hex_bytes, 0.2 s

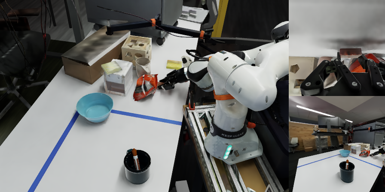R 88 969 1189, -78 59 19, -24 0 -97, 49. Camera 987, 0 66 75, 100 0 0

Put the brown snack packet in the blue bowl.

8068017DD7ED8017F3E52
